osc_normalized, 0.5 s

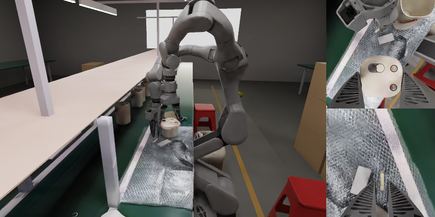R 397 63 43, 1 2 -100, 92 -38 0, 31. L 294 214 215, 0 0 -100, -85 -53 0, 114. Camera 189 1217 665, 13 -93 -34, -99 -14 0

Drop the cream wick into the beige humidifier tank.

[0.005, 0.000, -0.003, 0.000, 0.000, 0.000, 0.45, 0.000, 0.000, 0.000, 0.000, 0.000, 0.000, -0.82]
